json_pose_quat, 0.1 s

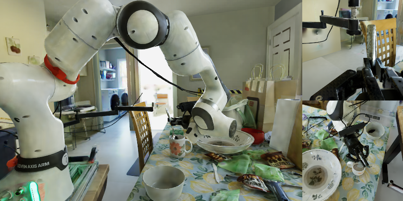R 443 373 189, -51 86 -4, 86 51 -1, 15. Camera 290 -489 380, 6 99 -10, 100 -6 -4
{"arm": {"position": [0.443, 0.373, 0.189], "rotation": [0.605, -0.357, -0.626, -0.340], "gripper": 0.015}}

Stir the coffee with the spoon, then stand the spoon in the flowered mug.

{"arm": {"position": [0.451, 0.374, 0.147], "rotation": [0.600, -0.361, -0.627, -0.342], "gripper": 0.000}}
